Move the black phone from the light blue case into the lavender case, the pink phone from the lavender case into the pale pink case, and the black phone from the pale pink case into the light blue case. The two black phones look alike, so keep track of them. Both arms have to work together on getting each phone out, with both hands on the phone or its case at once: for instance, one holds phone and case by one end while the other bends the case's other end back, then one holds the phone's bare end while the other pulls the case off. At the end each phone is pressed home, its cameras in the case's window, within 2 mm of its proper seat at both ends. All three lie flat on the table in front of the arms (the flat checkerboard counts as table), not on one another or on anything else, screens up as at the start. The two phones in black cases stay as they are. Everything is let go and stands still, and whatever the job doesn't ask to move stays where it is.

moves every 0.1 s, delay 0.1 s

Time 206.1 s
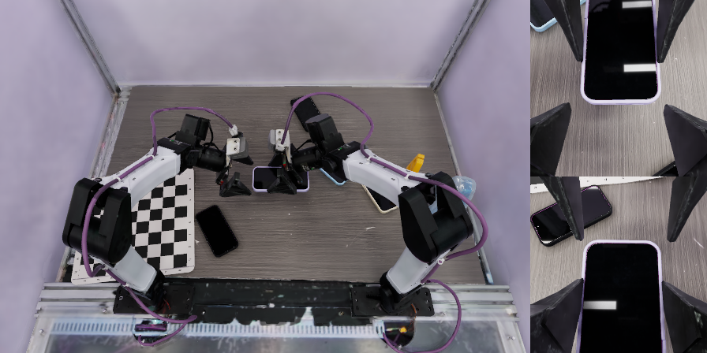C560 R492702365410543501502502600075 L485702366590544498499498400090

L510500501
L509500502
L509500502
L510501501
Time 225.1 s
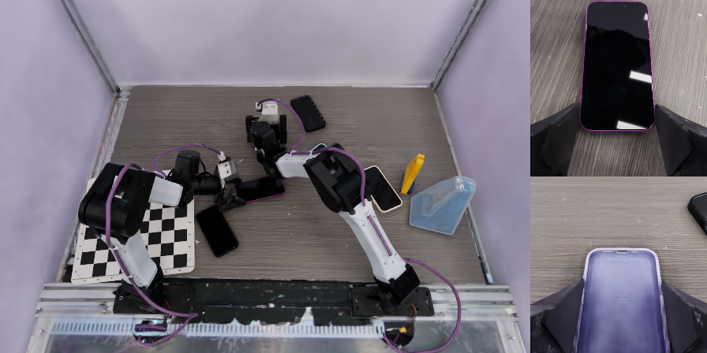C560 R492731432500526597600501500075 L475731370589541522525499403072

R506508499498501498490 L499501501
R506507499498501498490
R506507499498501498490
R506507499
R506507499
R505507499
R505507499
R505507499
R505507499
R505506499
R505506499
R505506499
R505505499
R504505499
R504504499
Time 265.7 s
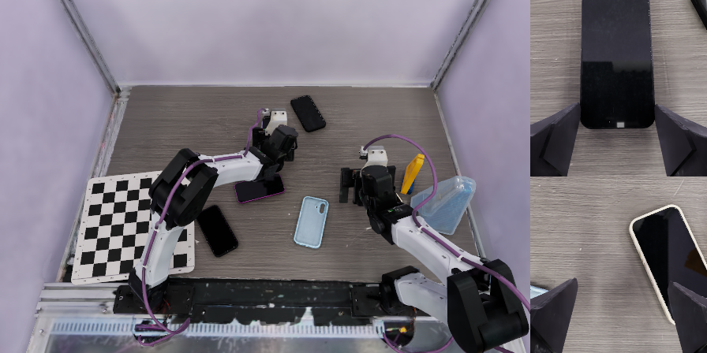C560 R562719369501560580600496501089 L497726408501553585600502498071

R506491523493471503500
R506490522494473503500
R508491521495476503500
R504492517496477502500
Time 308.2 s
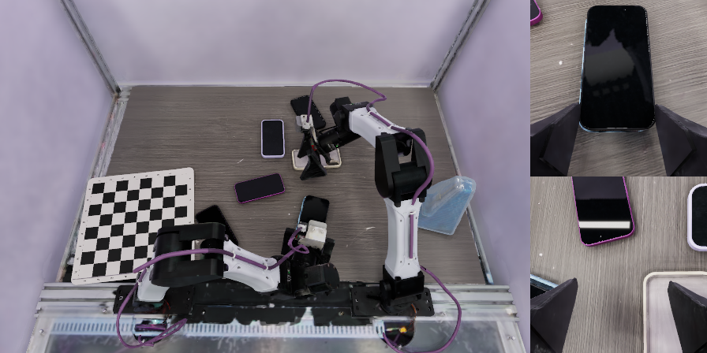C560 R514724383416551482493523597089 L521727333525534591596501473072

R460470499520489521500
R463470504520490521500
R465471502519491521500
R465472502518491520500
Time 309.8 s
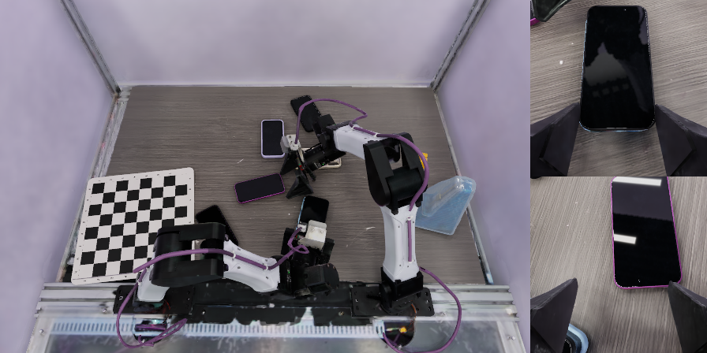C560 R503727373414544475481518597089 L521727333525534591596501473072

R480477515514495516500
R481479515514496515500
R485481515512497512500
R489484514510498509500
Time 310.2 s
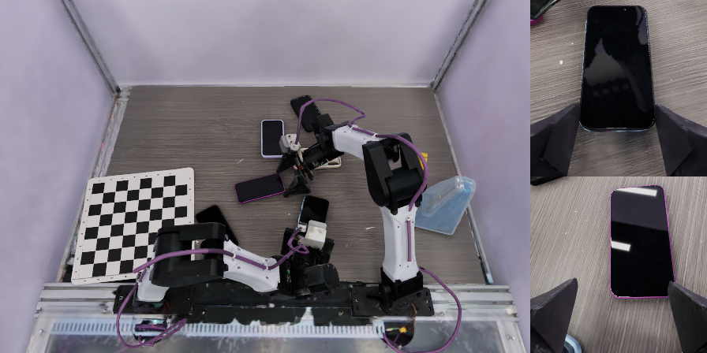C560 R500725374411539475477510597089 L521727333525534591596501473072

R493487511507499506500
R496491507504500504500
R499496502
hold
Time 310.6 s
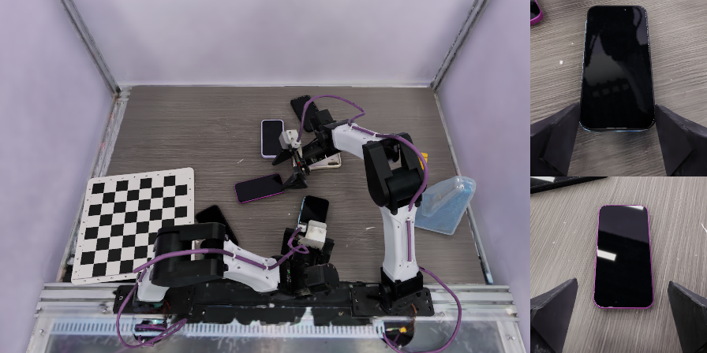C560 R498722377409535476475502597089 L521727333525534591596501473072

R502500499
R502501498
R502501498
R502501498
R502501498
R502501498
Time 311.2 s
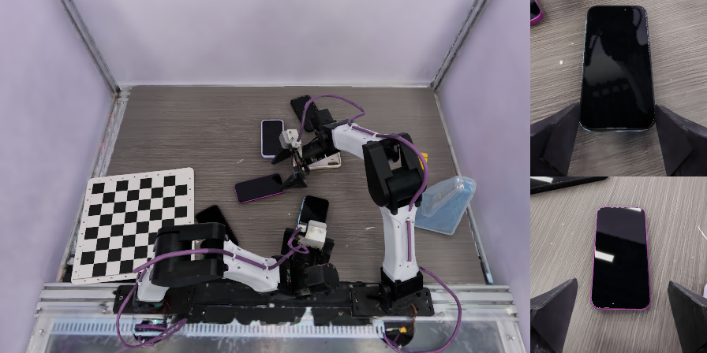C560 R498721377409534476475501597089 L521727333525534591596501473072

R502502498
R502503498
R502504498
R502504498
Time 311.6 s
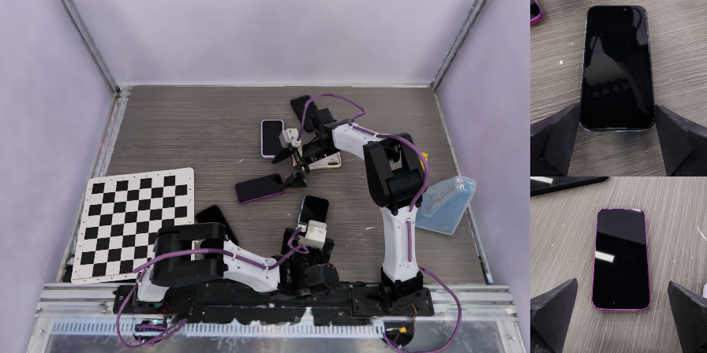C560 R498721377409534476475502597089 L521727333525534591596501473072

R501503499
R501502499
hold
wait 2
R497507502500499499500 L500500500500500500514
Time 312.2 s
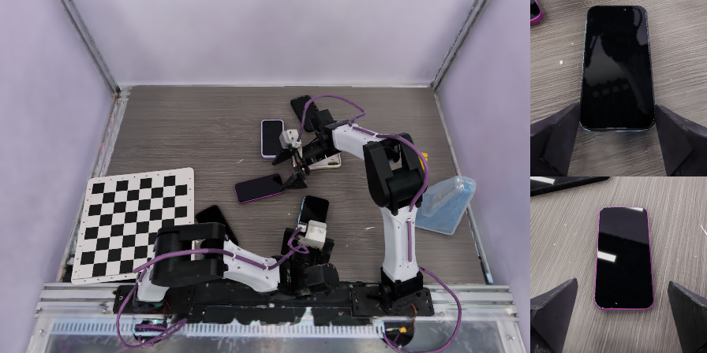C560 R498721377409534476476503597089 L521727333525534591596501473072

R493513503500497499500 L500500499500500500510
R493518503501497499500 L501492500499500500508
R492523504 L503486500
R494527503 L505488508491501503500
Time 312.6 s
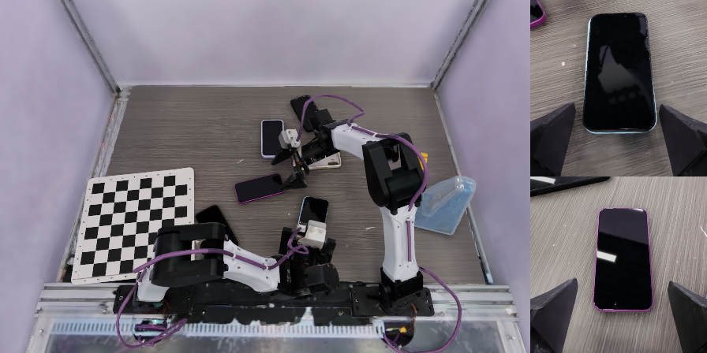C560 R497722376409535475475503597089 L521727334524533591596502474081

R495528504 L507489515485501503500
R496527505 L510489522480500503500
R496526505 L508494523477501502500
R497525503 L507498514478502503500
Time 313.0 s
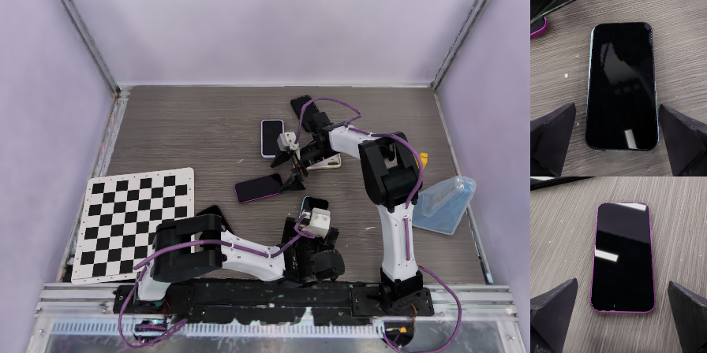C560 R497726377410535475474503597089 L522725341519543588597503477081

R497523502 L506502506479504503500
R497521501 L506503502481504503500
R498519501 L505505501483504502500
R498519500 L504505502484503502500
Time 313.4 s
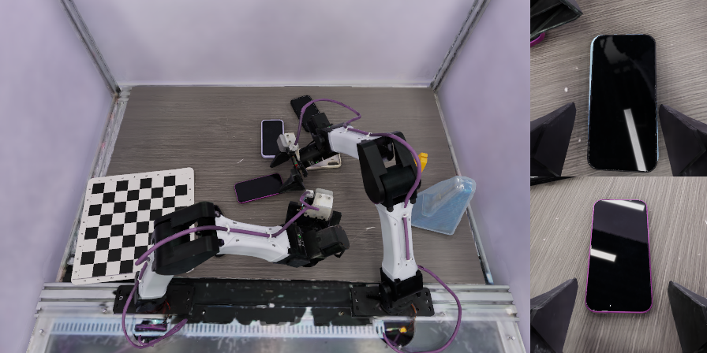C560 R496726378409534475474502597089 L523724345518555582597503476081

R498519500 L504506501486502502500
R498519500 L505507501486502502500
R498517500 L505508502486502502500
R498510500 L504508500487502502500
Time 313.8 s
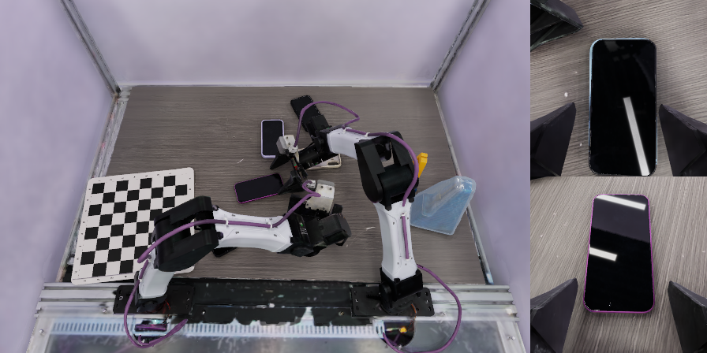C560 R496731377410535474474504596089 L524724347517561577597503476081

R499501502 L503507498489502501500
R499497502 L503506495491502500500
R500497502 L503505494493502500500
R500497502 L504504495493502499500
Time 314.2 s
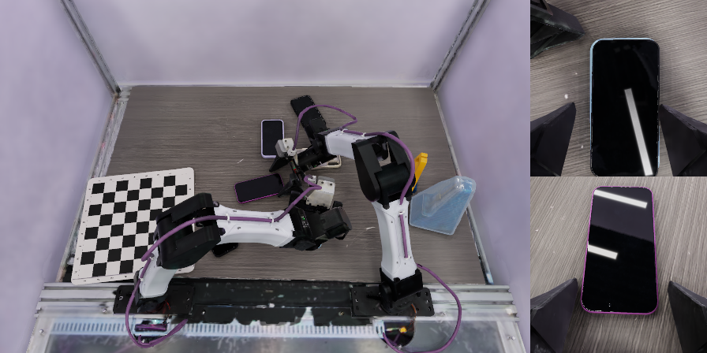C560 R496732377410536474473503596089 L523725348516564575597504476081

R500497501 L504504495494502499500
R500497501 L504503496495501499500
R500497501 L503502498496501499500
R500497501 L502501499
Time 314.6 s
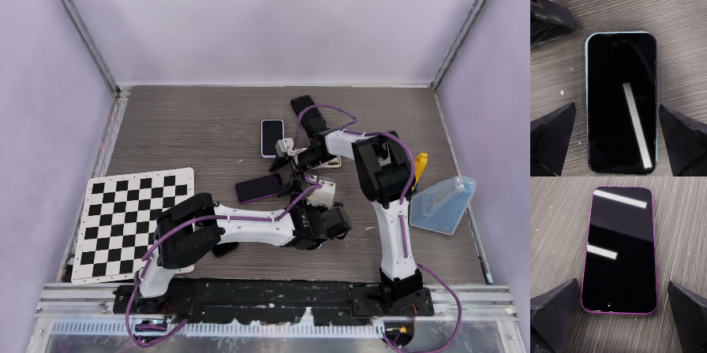C560 R496732377410536474473502596089 L524726347518567572597503474081

R500497501
R500497501
R500497501
R500497501 L501498501
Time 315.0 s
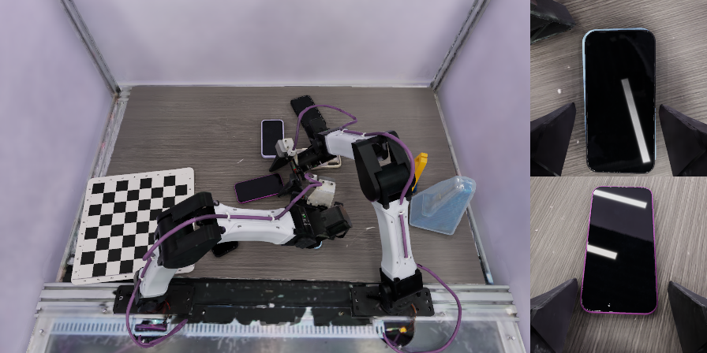C560 R496732377410536474473502596089 L524726347518569570596502474081

R500497501 L501498501
R500497501
R500497501
R500497501
R500497501
R500498501500500500460 L500499501501500500460
R500498501500500500460 L500499501501500500460
R500498501500500500460 L500499501501500500460
R500498500499500500460 L500499501501500500478
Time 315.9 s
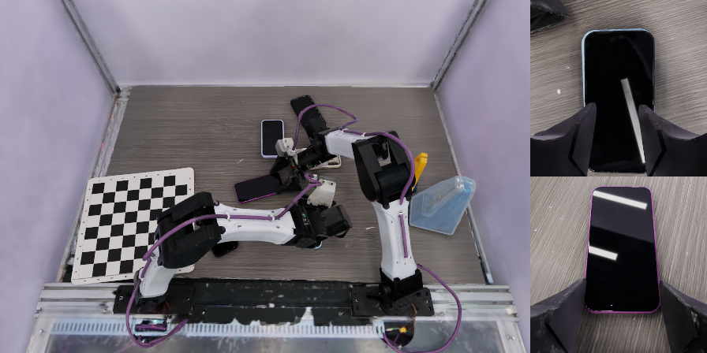C560 R496732378410536474473502596072 L524726347518569570596502474038

R500498500499500501460 L500499501501500500483
R500499499499500501460 L500499501501500500493
hold
R499499499
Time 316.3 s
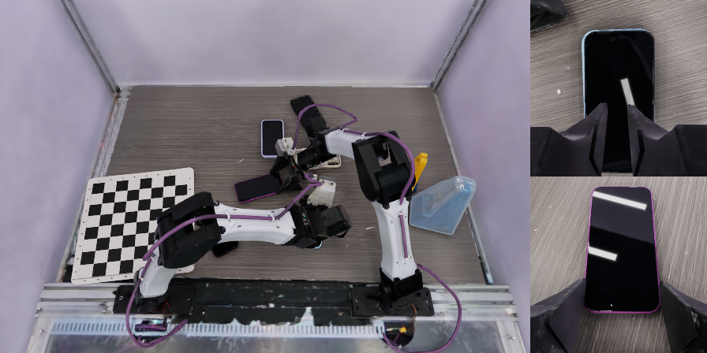C560 R496732378410536474473502596072 L524726347518569570596502474021

hold
L501502501501498500500
L501505502
R499493500 L501508502500497500500
R498487501 L502511501500497500500
R498476502 L502511501500497499500
R497467504 L502510501
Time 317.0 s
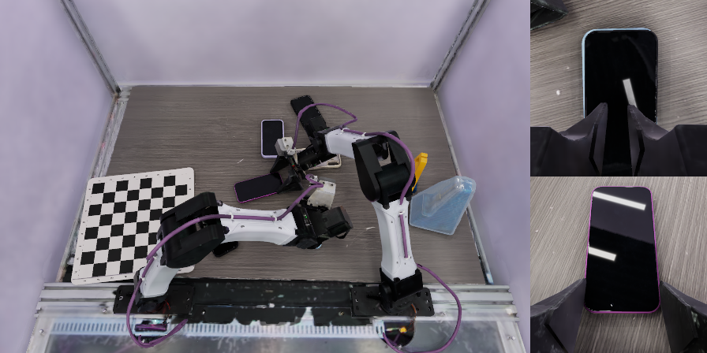C560 R496731378411536474473503596072 L525728348516568571597503475021

R504458507501501501490 L501511500
R510450510501502501490 L500514499
R511455508501502501490 L499514498
R522467515502505502490 L497514497
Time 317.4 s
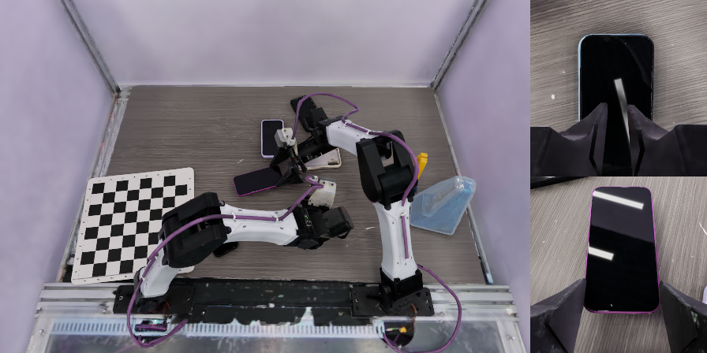C560 R497721381410536475474504597072 L526729348517567572597501476021

R530483518501506501490 L496513497
R536492523500507501490 L496511497
R528494519501505501490 L496511496
R527498520501505502490 L496511496
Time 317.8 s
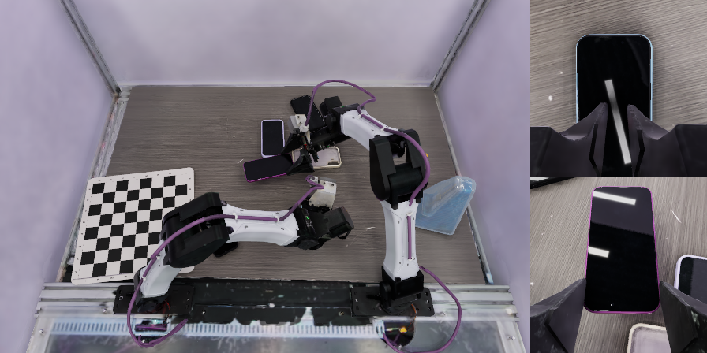C560 R507715389408537483483501598072 L526729348517567572597501476021

R528507518499505501490 L496511496
R532509521498506501490 L495510496
R526510517497505501490 L495510496
R528510519497506501490 L495510496498501502500
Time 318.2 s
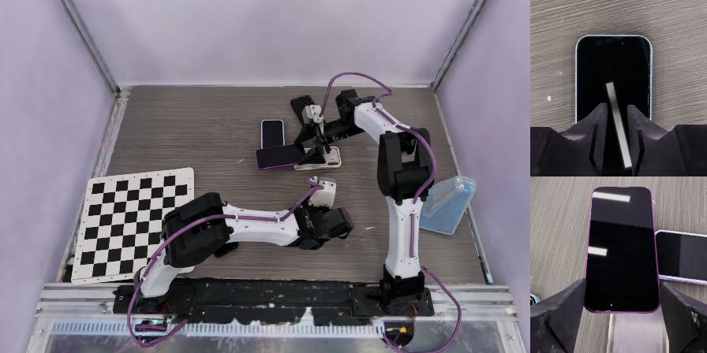C560 R516715395408537490489500599072 L526729349517566573597500477021

R528509519497505501490 L495510496498501503500
R529509521498505501490 L495509496498501503500
R524510517498504501490 L496508496498501503500
R524514511497504501490 L497504496498501503500
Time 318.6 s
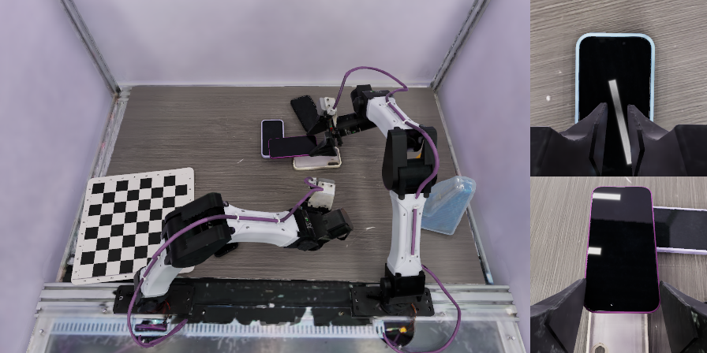C560 R525715403407537497496499600072 L526731349517566573598500478021

R519516506497503502490 L497504496498501503500
R515516505497502502490 L497504497498501503500
R512516504497501502490 L496504497498501503500
R511514505 L496504497498501503500
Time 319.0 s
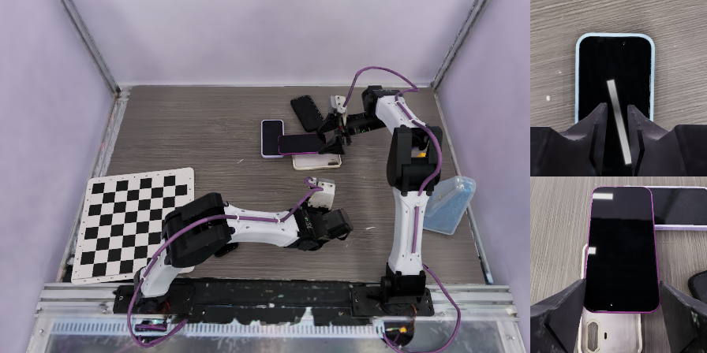C560 R530717405407537499499500600072 L526731349517566573598500478021

R508513502 L497504497498501503500
R506514499 L497504496498501503500
R505515497 L497504497498501502500
R505516497 L497504497498501502500
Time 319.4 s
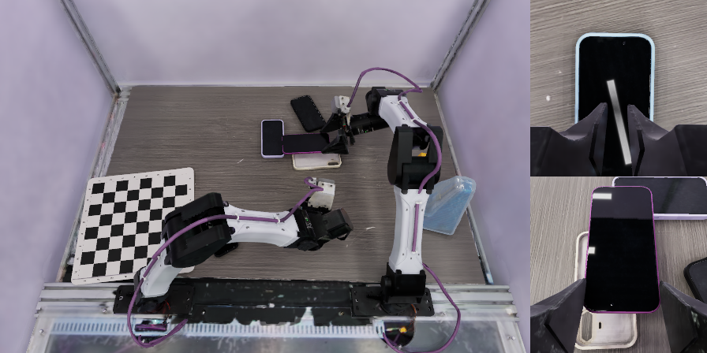C560 R533719406407537500500500600072 L526731349517566573598500478021

R506517498 L496504497498501503500
R505514498 L497504497498501503500
R503511499 L496504497498501503500
R501508498 L497504497498501502500
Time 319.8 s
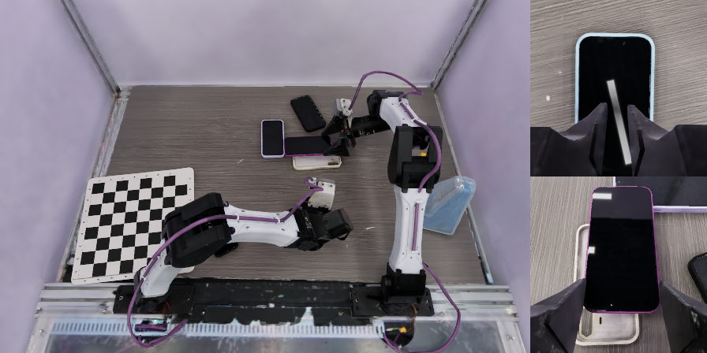C560 R534722406407537499499501600072 L526731349517566573598500478021

R500507498 L497504497498501502500
R500507498 L496504497498501503500
R500508498 L496504497498501503500
R500507498 L496504497498501503500
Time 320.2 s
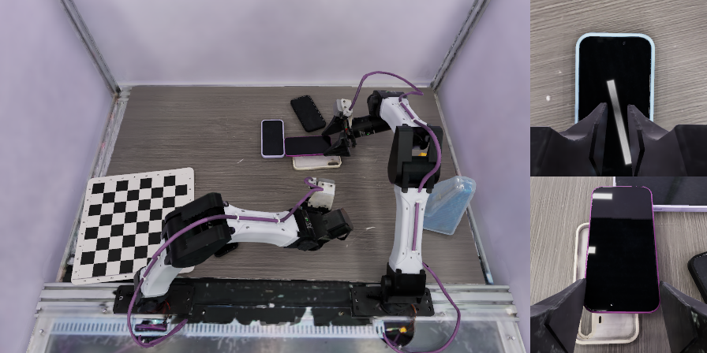C560 R534722406407537499499501600072 L526731349517566573598500478021

R500504499 L496504497498501503500
L496504497498501503500
R499497500 L496504497498501503500
R499496501 L496504497498501503500
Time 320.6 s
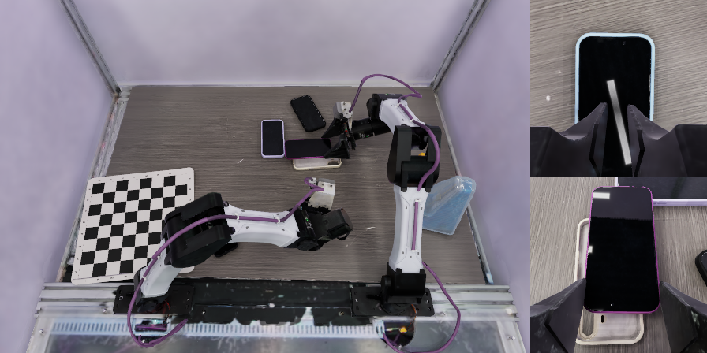C560 R535724405407536498499503600072 L526731349517566573598500478021

R499497500 L496504497498501503500
L496504497498501503500
L496504497498501503500
L496504497498501503500
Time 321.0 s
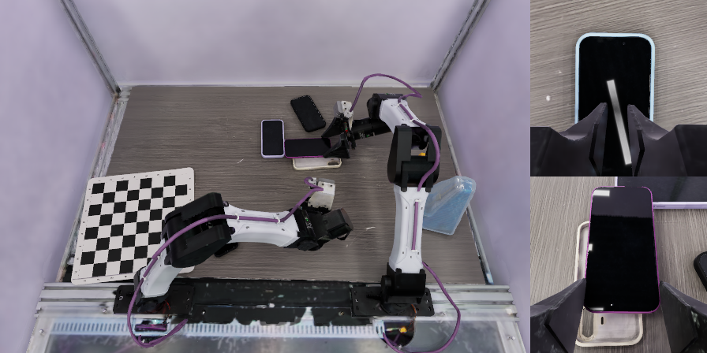C560 R534724405406535498499503600072 L526731349517566573598500478021

L496504497498501503500
R506501498 L498498498498501503525
R512503495500499501490 L499491498498501503525
R516505493500498502490 L501477498498501502518
R518507492499497502490 L505462498
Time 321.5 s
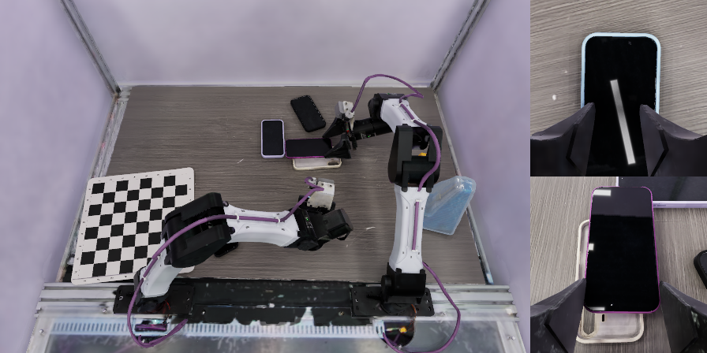C560 R537723405406535498499501600072 L524730348514567573598503478045

R515509490498497503490 L507452499
R510510489497496502490 L503439504502502496500
R506508488497497502490 L500428508504503493500
R504507490498497501490 L494420510506504491500
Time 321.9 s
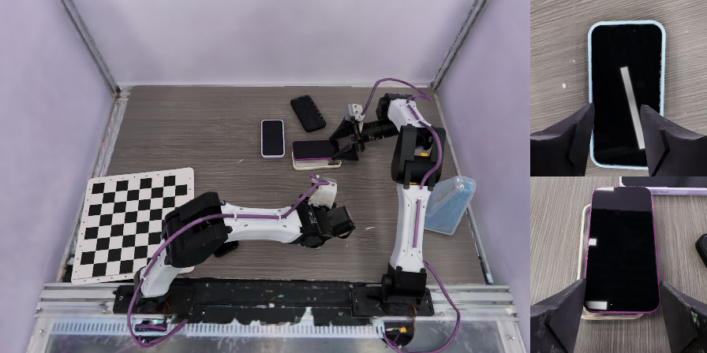C560 R541725404405532497497501600072 L522727346510573568596509475045

R503506491498498501490 L498425512507503490500
R502506493497498501490 L500434514507502489500
R502508494497499500490 L488450515507505491500
R501510495497499500490 L476457516507508492500
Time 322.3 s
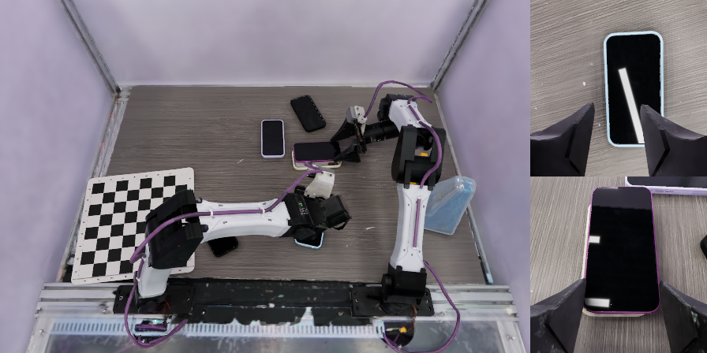C560 R542726403405531496495500600072 L520716347515571568596507473045

R501511495497499500490 L466455519508510491500
R501510495497499500490 L470450523510512487500
R501510494496500500490 L476451525511513484500
R501508495496500499490 L477459523512514485500
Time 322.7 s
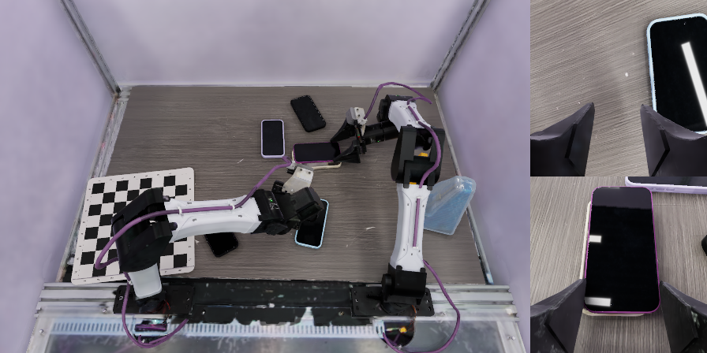C560 R542727403405531495495499600072 L502715349519573566593509464045

R501505495496500499490 L491463520511511486500
R500506495496500499490 L492463520512512486500
R501506495496500499490 L491463521512513485500
R501505495497500499490 L478465523512514485500
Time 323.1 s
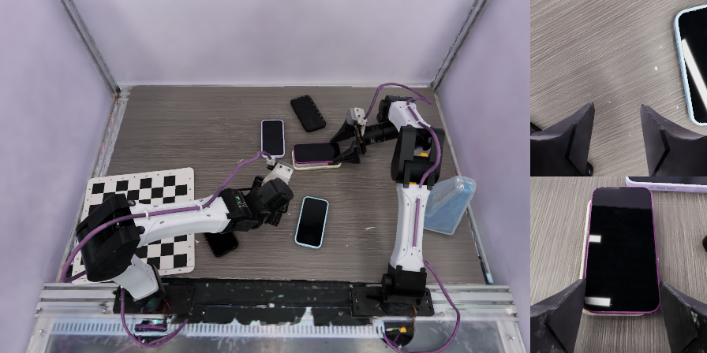C560 R542727403405531495495499600072 L492716351527573563589507454045

R500505495497500499490 L488461522512510486500
R500505495497500499490 L491457522514512485500
R501503498 L491456521514514486500
L478460521513515487500
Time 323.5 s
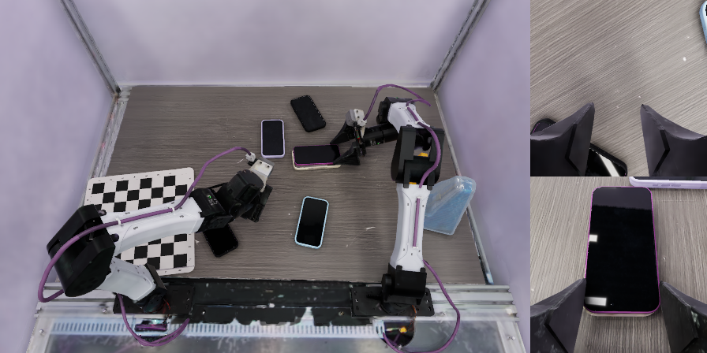C560 R542728402405531495495503600072 L482715354536571560584503447045

L485458522514511488500
L488456521515513488500
L487457519515515489500
L476457520514516489500
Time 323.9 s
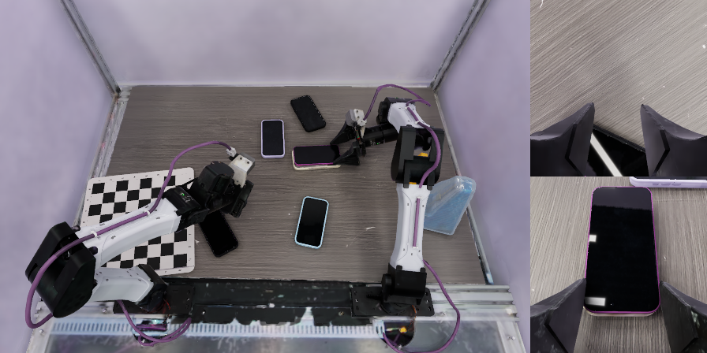C560 R542728402405531495495503600072 L472713357544569557580499440045

L481457520515512490500
L483459515514515491500
L481463511513518492500
L471464513513518493500
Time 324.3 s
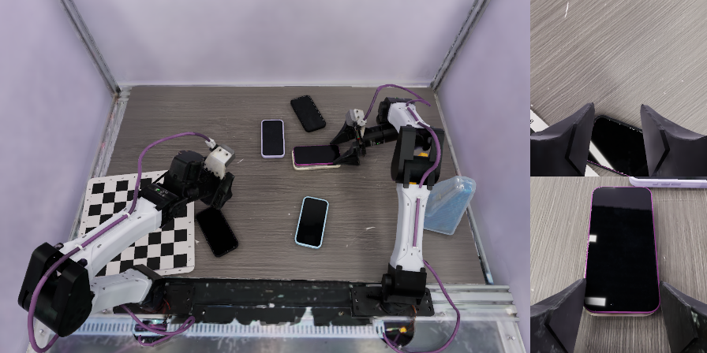C560 R542728402405531495495503600072 L463708361552565556576496435045

L477465512513514494500
L484462510515517494500
L488460510515517494500
L485457514516516494500
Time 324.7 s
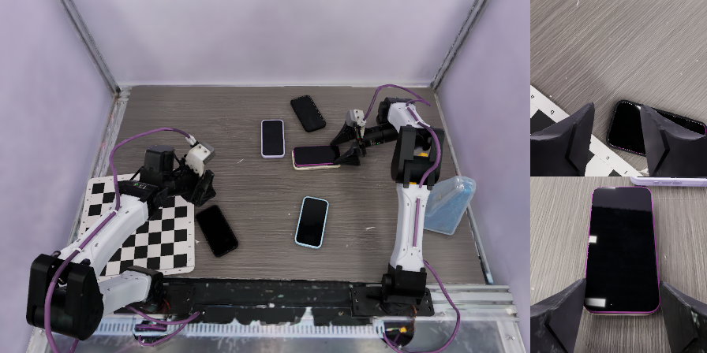C560 R542729402405531494495503600072 L452708362559564550570491429045

L484456518517513495500
L490459516517513496500
L496463513516511497500
L497464513515510498500
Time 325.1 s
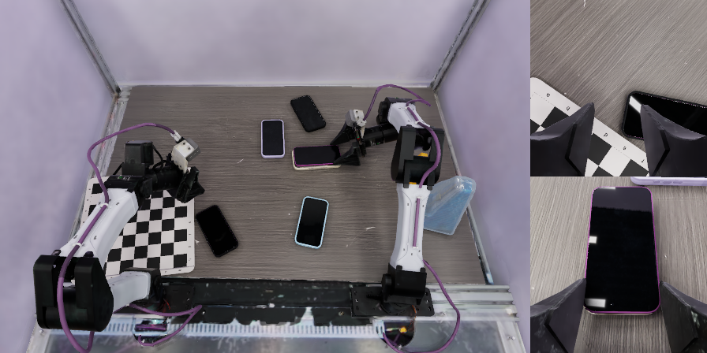C560 R542729401405531494495503600072 L447706364564560548566490425045

L497464514515508498500
L494464516515507498500
L493465516515506498500
L493465516515506499500
